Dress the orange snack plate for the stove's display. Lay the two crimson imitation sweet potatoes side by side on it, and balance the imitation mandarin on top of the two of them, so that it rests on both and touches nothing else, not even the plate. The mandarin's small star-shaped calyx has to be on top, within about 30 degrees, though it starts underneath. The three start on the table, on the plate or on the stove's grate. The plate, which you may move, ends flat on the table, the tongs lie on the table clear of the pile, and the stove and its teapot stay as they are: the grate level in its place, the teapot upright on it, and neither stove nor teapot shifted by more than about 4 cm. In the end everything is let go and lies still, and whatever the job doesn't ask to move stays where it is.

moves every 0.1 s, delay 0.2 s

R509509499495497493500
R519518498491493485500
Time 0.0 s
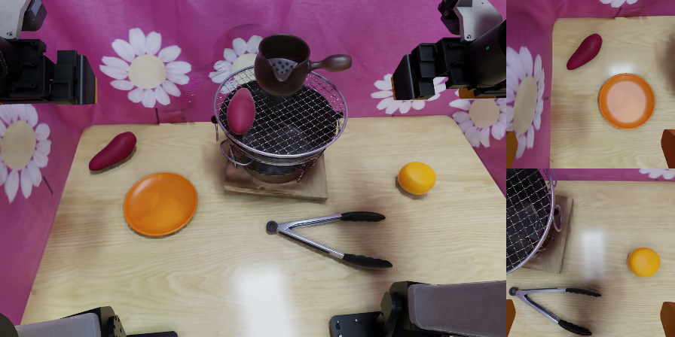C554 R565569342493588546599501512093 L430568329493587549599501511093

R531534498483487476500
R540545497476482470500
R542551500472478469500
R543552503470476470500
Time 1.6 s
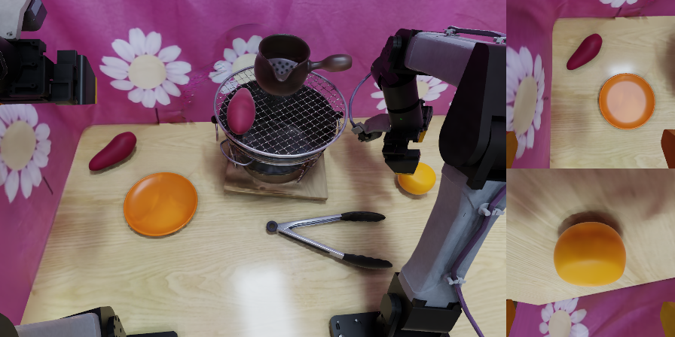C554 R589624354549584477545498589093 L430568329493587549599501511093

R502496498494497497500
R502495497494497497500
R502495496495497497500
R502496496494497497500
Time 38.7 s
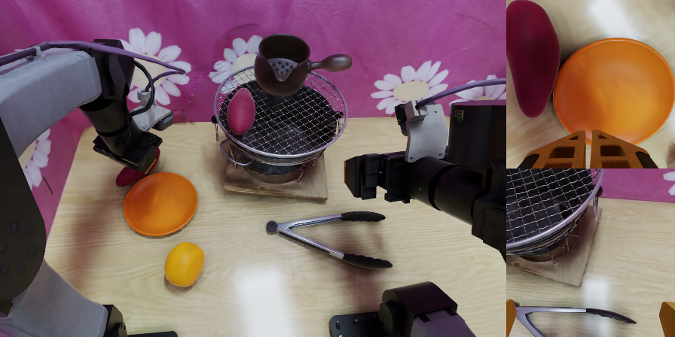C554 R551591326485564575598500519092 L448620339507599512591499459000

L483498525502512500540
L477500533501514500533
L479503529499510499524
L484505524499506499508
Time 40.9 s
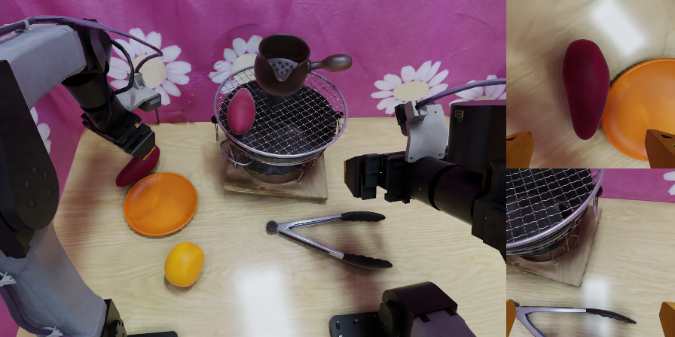C554 R551592326485564575598500519092 L439619352508598516585501448071

L503547512502497501500
L503542508501498501500
L504531503499498501500
L505525498498499501500
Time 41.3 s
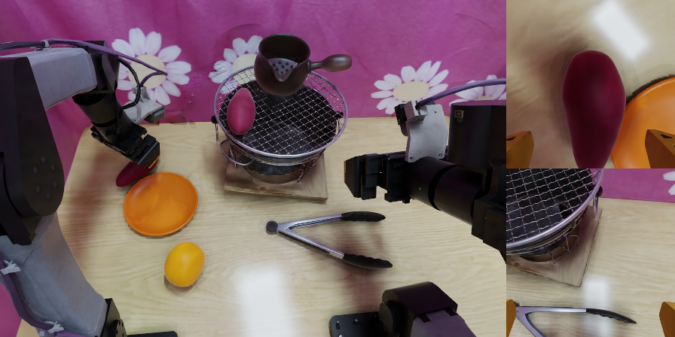C554 R551592326485564575598500519092 L439632354508598516586501450071

L505518497
L505514497
L504511499
L504511499
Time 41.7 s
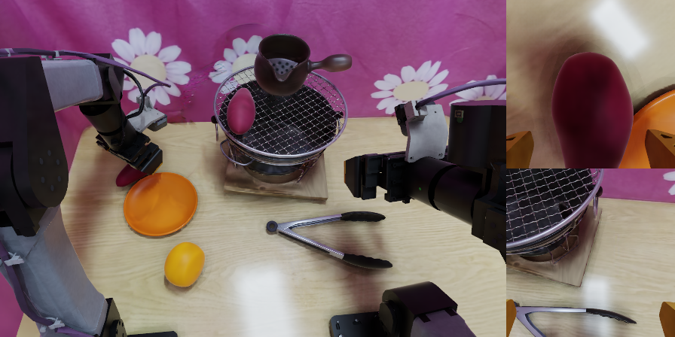C554 R551592326485564575598500519092 L439635354509599514586500450071

L504511499
L504511498
L503509498
L500505499
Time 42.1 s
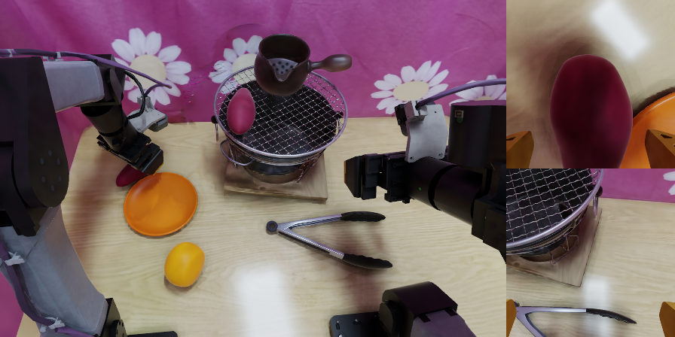C554 R551592326485564575598500519092 L440637354509599514586500450071

L498502501
L497500501
L497501499
L498501499
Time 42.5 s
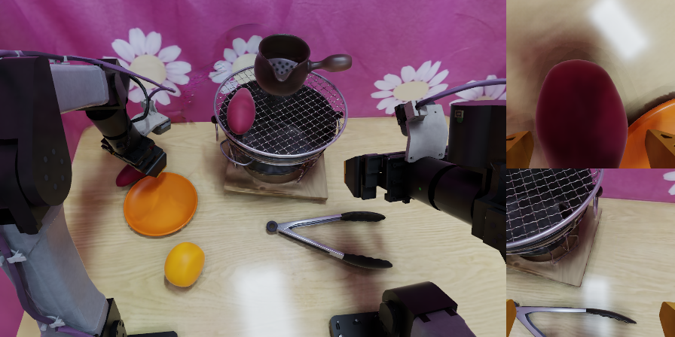C554 R551592326485564575598500519092 L441638354509599515587500450071

L499500499
L499500499
hold
hold
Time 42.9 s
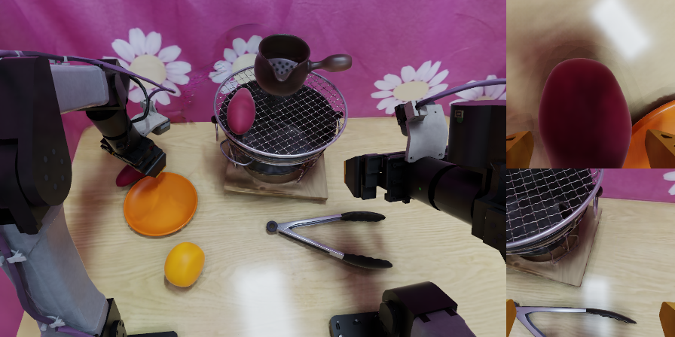C554 R551592326485564575598500519092 L440638354507599514587501450071

L500500499499500500495
L500500499500500500495
L500500500500500500492
L500499500500500500492
L500499500500500500492
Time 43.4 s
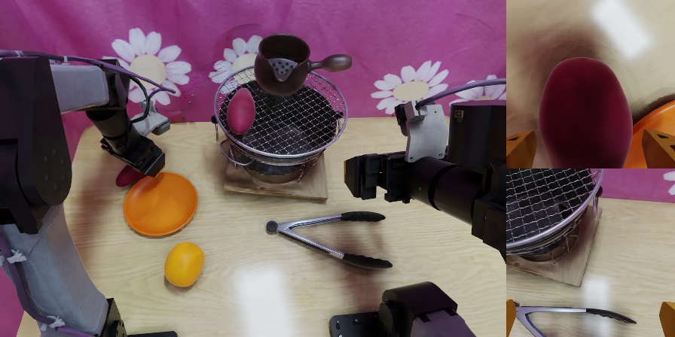C554 R551592326485564575598500519092 L440638354507599514587501451065

L500499500500500500492
L500499500500500500492
L500499501500500500492
L500499501500500500492
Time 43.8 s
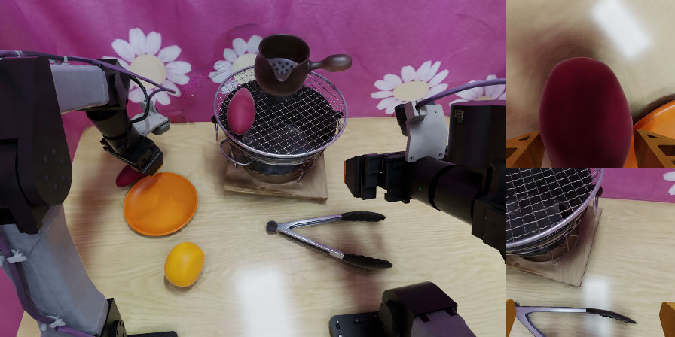C554 R551592326485564575598500519092 L440638354507599514587501451053

L500499501500500500492
L500499501500500500492
L500499501500500500492
L500499501500500500495
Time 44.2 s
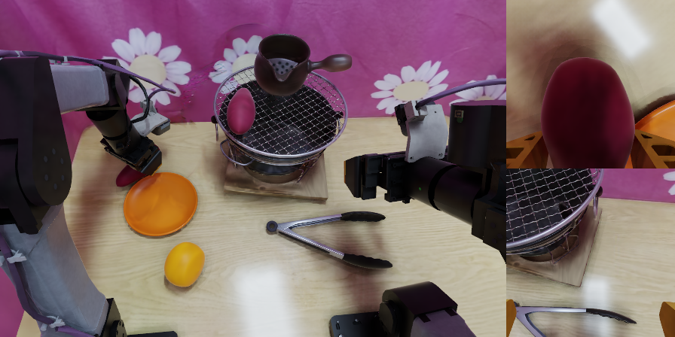C554 R551592326485564575598500519092 L440638354507599514587501451049

L500499501500500500506
L501489494498500499500
L501478488495500499500
L505462477494496499500
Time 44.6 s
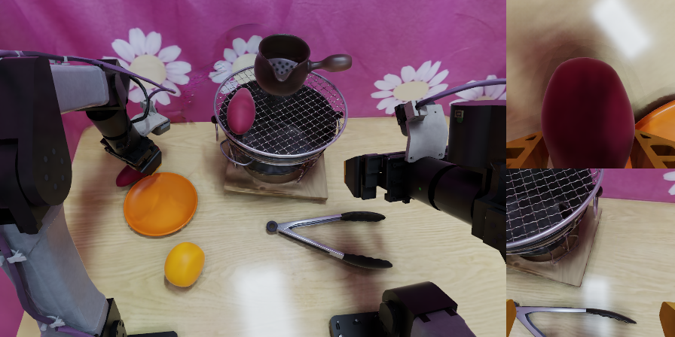C554 R551592326485564575598500519092 L440638354507599514587501451048

L508448469496493500500
L514446462500490500500
L519445460505488501500
L518459464506492501500
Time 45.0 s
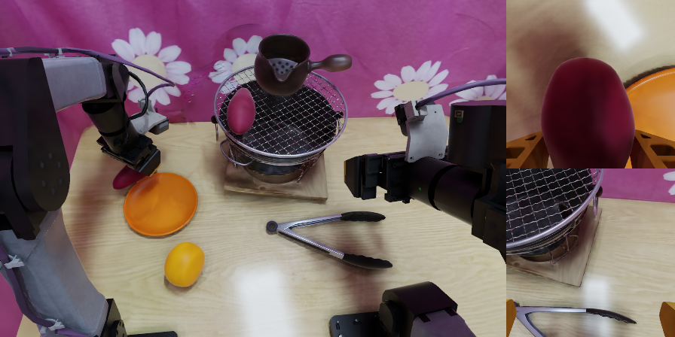C554 R551592326485564575598500519092 L442630348507599508589497455048

L515474468503497500500
L507487479
L502493486
L500494490
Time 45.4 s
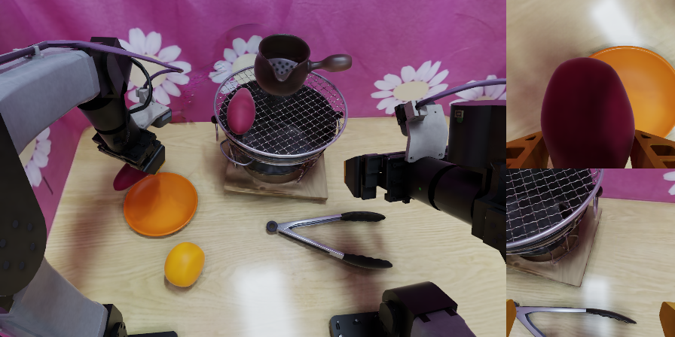C554 R551592326485564575598500519092 L448619340507599514591500458048

L500493492
L500493493
L500493493
L500493494
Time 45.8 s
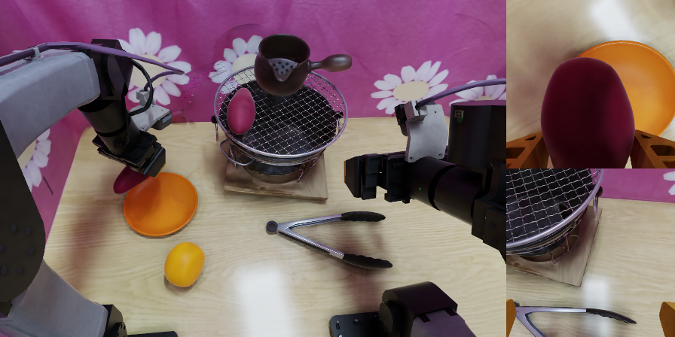C554 R551592326485564575598500519092 L448620339507599513591499459048

L500495496
L500498498
hold
hold
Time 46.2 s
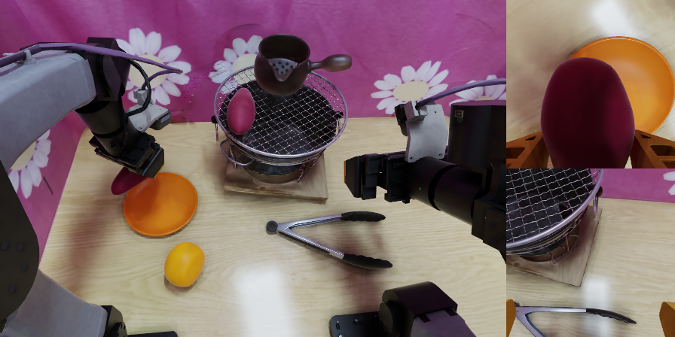C554 R551592326485564575598500519092 L448618338506599515591500459049

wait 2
L500512507504500500500
L500524514507500500500
L500536516508500500500
L499539522510500501500
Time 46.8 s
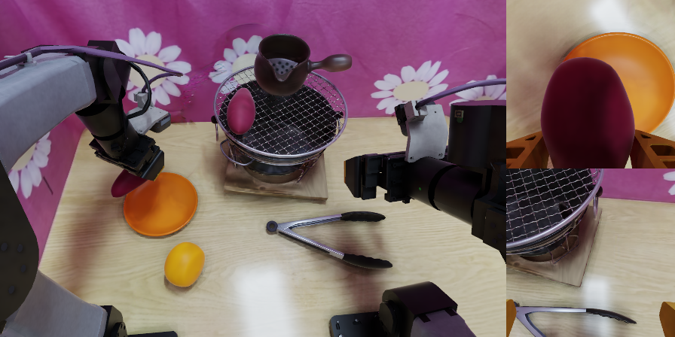C554 R551592326485564575598500519092 L448622336506599513591499459049

L499535518508500500500
L500532512503500500500
L500525506500500500500
L500520502498500500500
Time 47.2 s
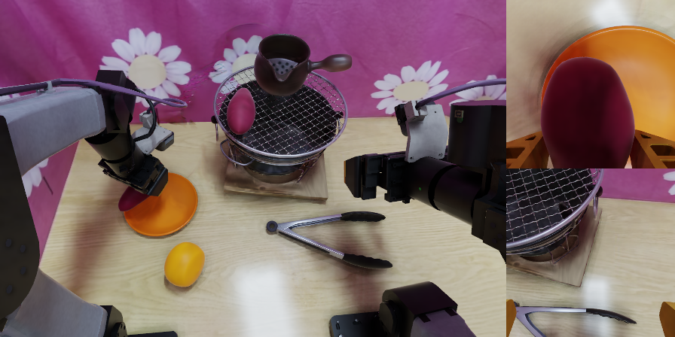C554 R551592326485564575598500519092 L448632336506598516591501459049

L500514503
L500511505
L500509506
L500509506
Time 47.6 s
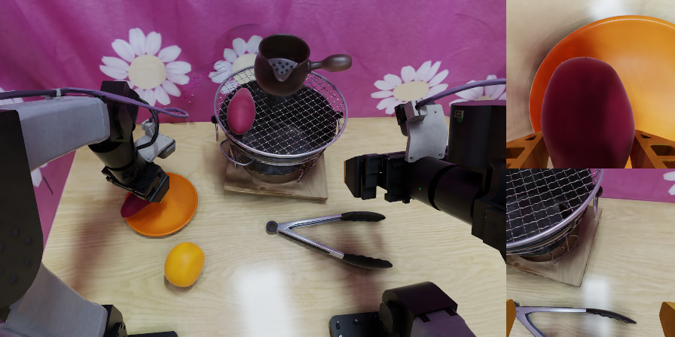C554 R551592326485564575598500519092 L448635335506599514591500459049

L500509506
L500509506
L500507505
L500503504
L500500503
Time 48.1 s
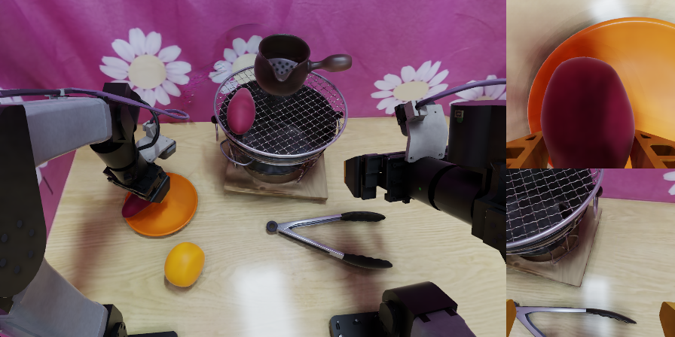C554 R551592326485564575598500519092 L448637336506599514591500459049

hold
hold
hold
hold
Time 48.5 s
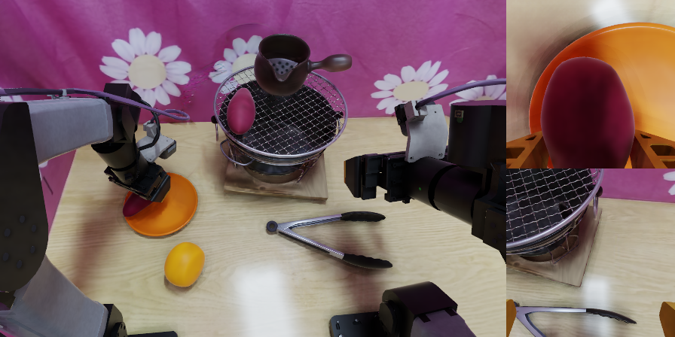C554 R551592326485564575598500519092 L448637336506599515591500459049

L500500500500500500514
L500500500500500500513
L500500500500500500508
hold
hold
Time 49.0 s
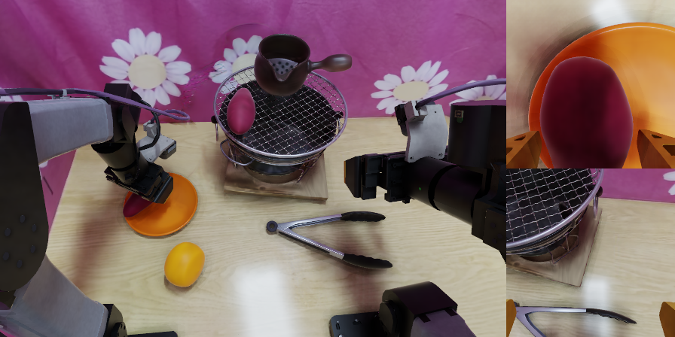C554 R551592326485564575598500519092 L448637336506599515591500459061

hold
L500489492497500500500
L500478485494500500500
L500458480492500500500
L501440479493499500500
L513431484500493505500
L526431487506486510500
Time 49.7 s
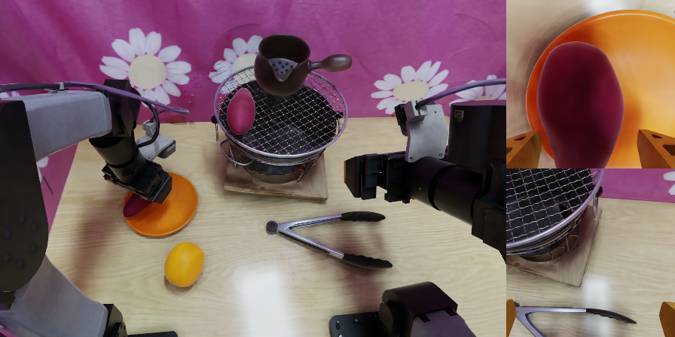C554 R551592326485564575598500519092 L448631334506599509591498459061

L540436487509486510511
L543439488511485509511
L542440492513484507506
L541439495515484505500
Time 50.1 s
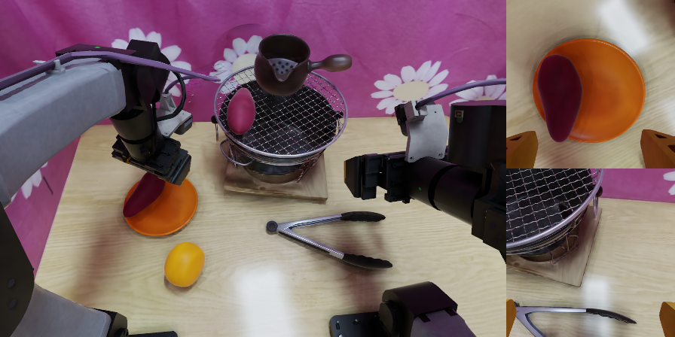C554 R551592326485564575598500519092 L462612334498598518593509464071

L541437499517482502500
L540438503518480500500
L537445511517478497500
L534454518515477497500
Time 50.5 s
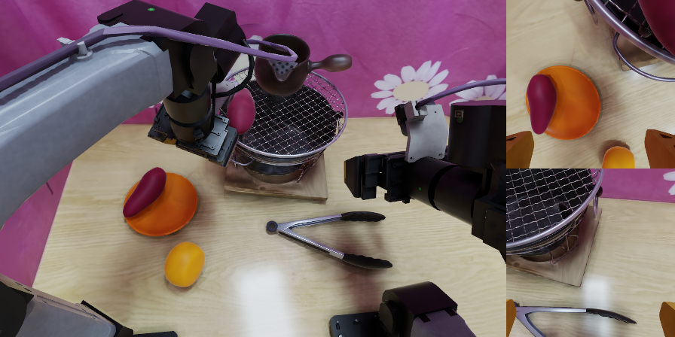C554 R551592326485564575598500519092 L481592335495593536596515475071

L526467521511483497500
L522474521509490497500
L508484512505494499500
L499489506503496500500
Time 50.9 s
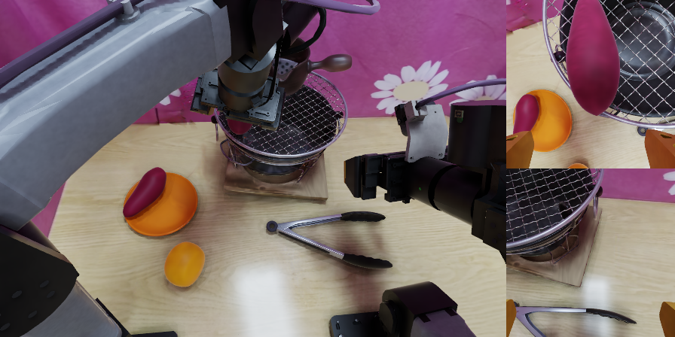C554 R551592326485564575598500519092 L496581342495588547599511489071

L494493501502497501500
L493494500502498502500
L494493500502498502500
L494493500
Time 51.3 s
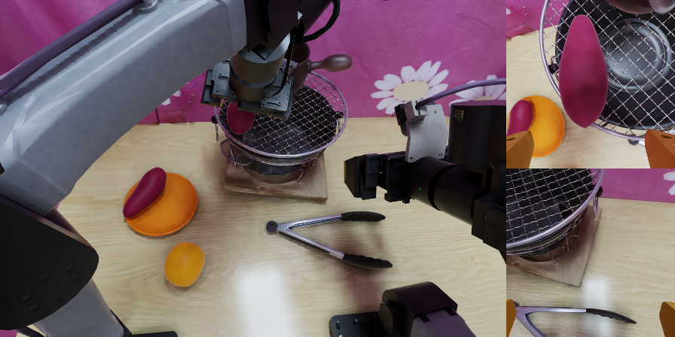C554 R551592326485564575598500519092 L497580343495588548599510492071

L495494500
L497495501
L498497500
L499497500
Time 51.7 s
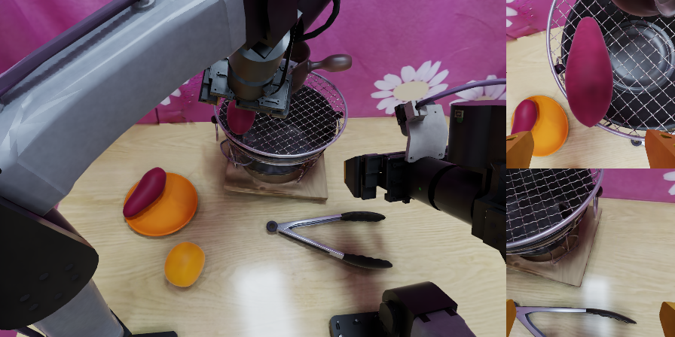C554 R551592326485564575598500519092 L496579343493587549599512493071

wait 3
L504506509502501498500
L507514519505502496500
L507525526505502496500
L505534529504503496500
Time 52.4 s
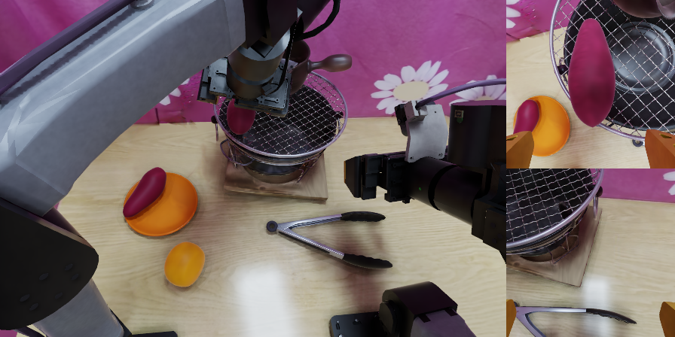C554 R551592326485564575598500519092 L496579344493586550599512493071

L501531527503502497500
L501529522502502497500
L502525514500503498500
L500525507497503500500
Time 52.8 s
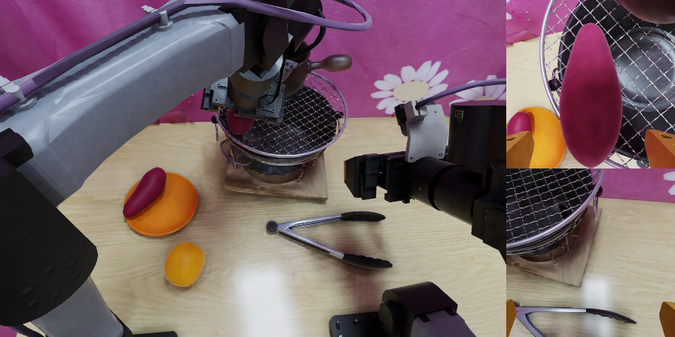C554 R551592326485564575598500519092 L495589350492585551599512495071

L501519505497503499500
L502515504497503499500
L503514503497503499500
L503514503497503499500
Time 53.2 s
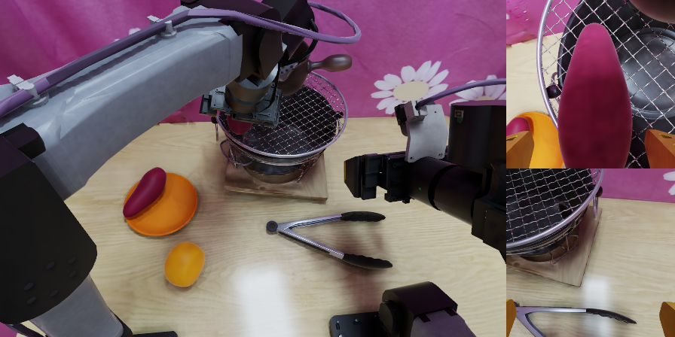C554 R551592326485564575598500519092 L494592351491585551599513495071

L503514503497503499500
L503514503497503499500
L503512502497502499500
L503508501
L503503501
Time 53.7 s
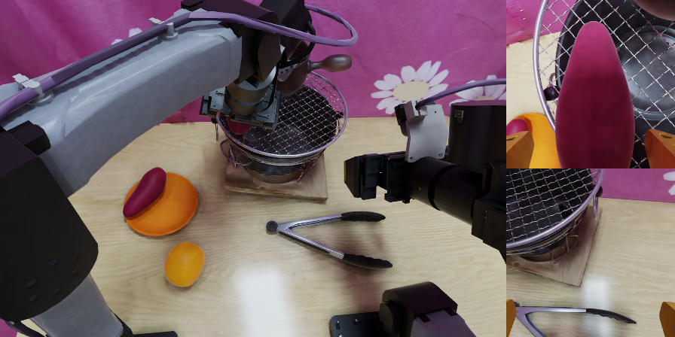C554 R551592326485564575598500519092 L494594352492586550599513494071

hold
hold
hold
hold
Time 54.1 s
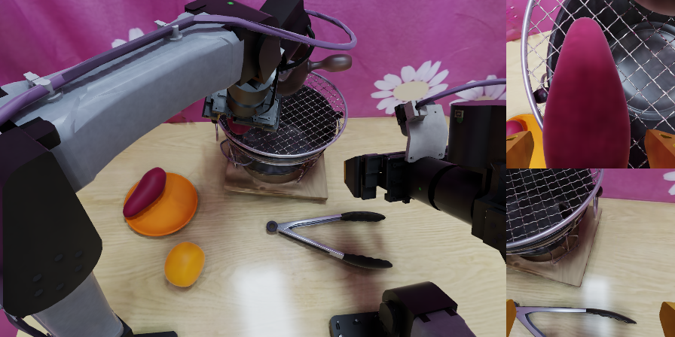C554 R551592326485564575598500519092 L495595352494587549599512492071

L499500500500500500495
L499500500500500500495
L499500499500500500492
L500500499500500500492
L500500499500500500492
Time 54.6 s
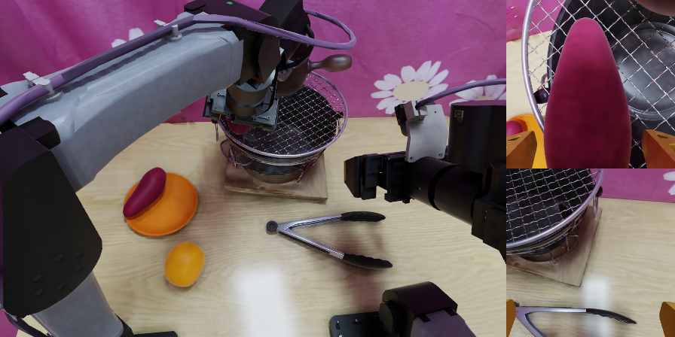C554 R551592326485564575598500519092 L495595352494587549599512493065

L500499499501500500492
L500499499501500500492
L500499500501500500492
L501497500501500500492
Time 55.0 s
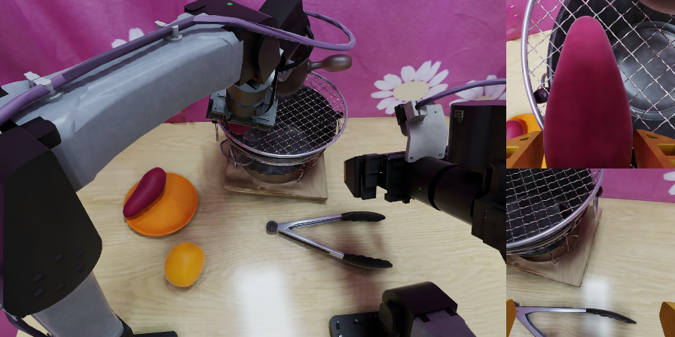C554 R551592326485564575598500519092 L494596352493587549599512492052

L500496500501500500492
L501497500501500500492
L500497500501500500492
L500497500501500500495
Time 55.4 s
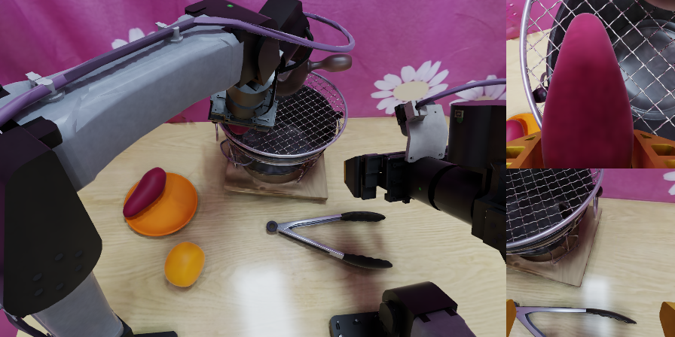C554 R551592326485564575598500519092 L494596352493587549599512492049

L500497501501500500506
L496487493498500501500
L492478486496499503500
L485467477495505503500
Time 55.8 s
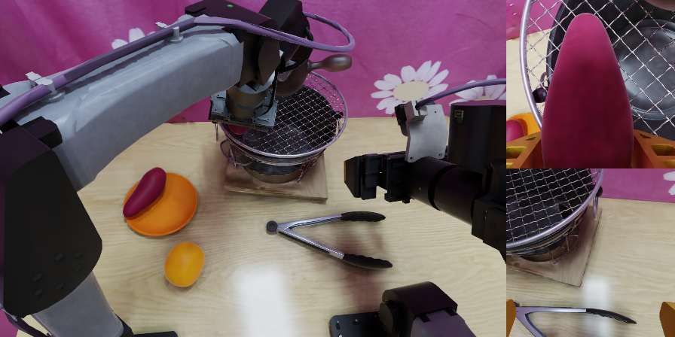C554 R551592326485564575598500519092 L494596352493587548599512492048

L478463470495510502500
L465475463497517500500
L457482461501522496500
L449502460503521495500
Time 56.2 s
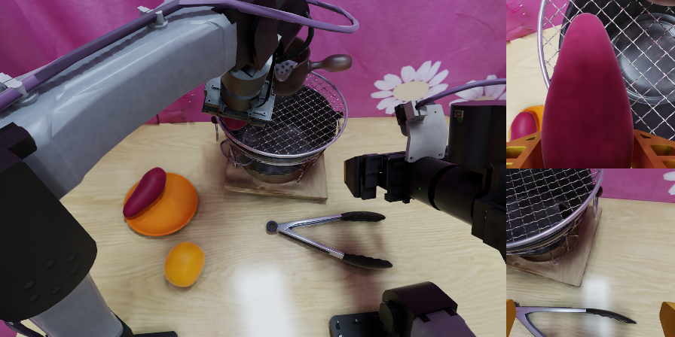C554 R551592326485564575598500519092 L491588347495588546598514485048

L454516466506520495500
L466533476508521496500
L474541485510521496500
L483544493511520496500
